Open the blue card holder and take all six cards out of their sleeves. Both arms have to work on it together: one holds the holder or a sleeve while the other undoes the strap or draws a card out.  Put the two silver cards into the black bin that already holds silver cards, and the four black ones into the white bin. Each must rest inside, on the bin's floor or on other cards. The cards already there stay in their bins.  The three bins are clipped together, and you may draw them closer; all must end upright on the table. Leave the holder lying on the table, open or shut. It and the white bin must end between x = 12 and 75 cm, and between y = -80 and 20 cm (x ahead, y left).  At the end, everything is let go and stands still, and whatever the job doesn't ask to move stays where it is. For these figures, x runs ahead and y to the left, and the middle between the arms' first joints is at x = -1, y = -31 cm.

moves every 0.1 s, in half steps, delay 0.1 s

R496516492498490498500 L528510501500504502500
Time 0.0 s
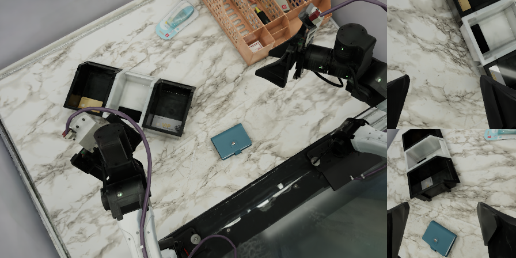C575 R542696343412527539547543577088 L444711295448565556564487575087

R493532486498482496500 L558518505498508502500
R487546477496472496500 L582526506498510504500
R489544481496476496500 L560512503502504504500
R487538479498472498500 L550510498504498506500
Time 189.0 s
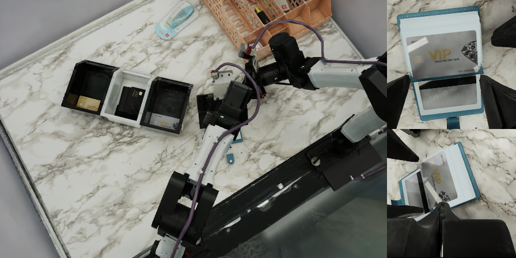C575 R531751339411543483509553584000 L520755328499584555599495509087

R493484524504506508500 L497508486492498500500
R495484522504506508500 L497506488494498500500
R495488518504504506500 L496504490
R495490512502502506500 L498502494
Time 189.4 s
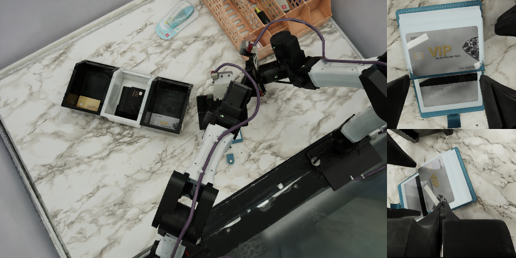C575 R531750341410541486510552585000 L519756326499585552599495510087

R496494504
R498496500
hold
hold
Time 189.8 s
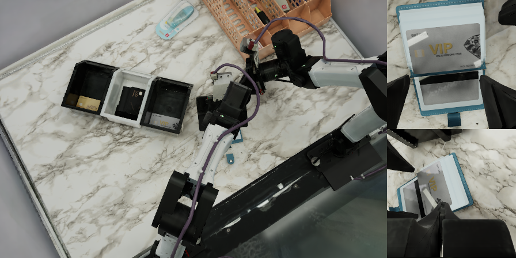C575 R530749342409539487510552585000 L519756326499586551599495510087

hold
hold
hold
R484514493
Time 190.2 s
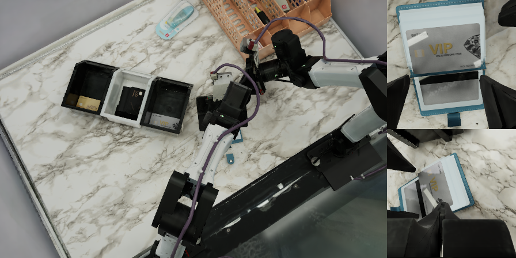C575 R530749342409539486509552585000 L519756326499586551599495510087

R470524489
R468526489
R470528489
R476526495
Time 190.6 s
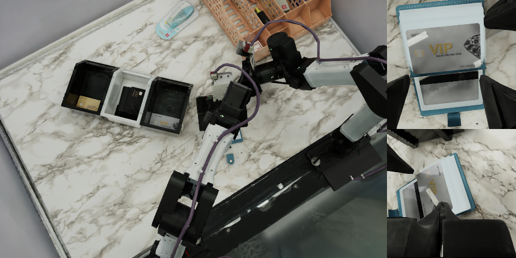C575 R527752341409539485509554584000 L519756326499586551599495510087

R484522501506504498500
R488526499504504498500 L500500502500496504500
R492524498504504498500 L502502504500492506500
R494526496 L502502506502488506500
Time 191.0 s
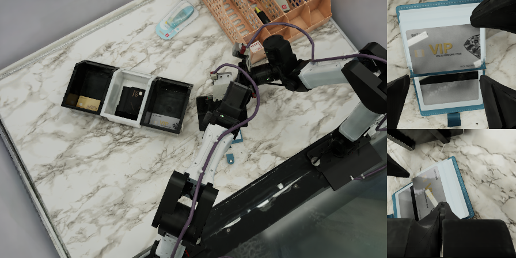C575 R525754341409538485508553584000 L519756326498586551599495511087

R496530494 L504502508502488508500
R498532490 L502502510502486510500
R499534488 L506502510502488510500
R501530486500502494500 L508502506502490510500
